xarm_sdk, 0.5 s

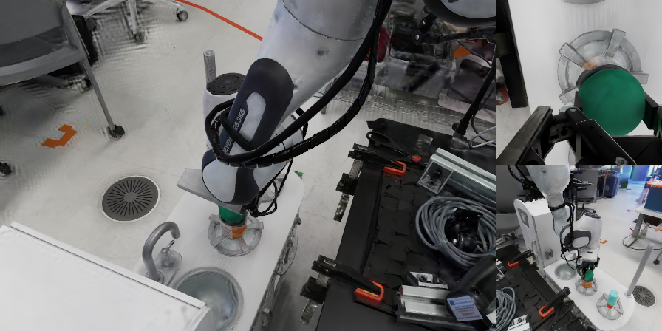R 578 -6 110, 0 0 -100, 100 -4 0, 57. Camera 345 430 813, 27 -60 -75, -91 -41 0
arm.set_servo_cartesian([578.4, -5.6, 110.0, -179.9, -0.2, 87.8])
arm.set_gripper_position(554)

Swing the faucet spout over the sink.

arm.set_servo_cartesian([580.9, 9.3, 126.0, -180.0, 0.0, 87.9])
arm.set_gripper_position(846)
